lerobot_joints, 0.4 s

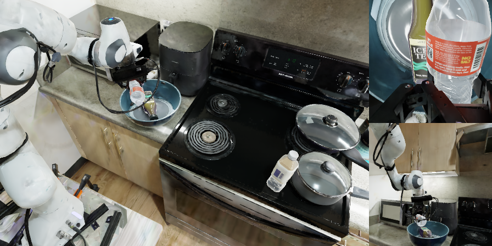R joints -20 2 22 -130 -7 140 -33, 555 4 121, 13 -6 -99, -64 76 -13, 51. Camera -129 -550 853, 60 27 -75, 42 -91 1
{"j1.pos": -20.4, "j2.pos": 2.3, "j3.pos": 21.9, "j4.pos": -130.4, "j5.pos": -6.7, "j6.pos": 140.4, "j7.pos": -33.2, "grip.pos": 58}

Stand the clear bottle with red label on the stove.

{"j1.pos": -20.8, "j2.pos": 1.9, "j3.pos": 22.2, "j4.pos": -130.7, "j5.pos": -6.5, "j6.pos": 140.4, "j7.pos": -33.5, "grip.pos": 12}
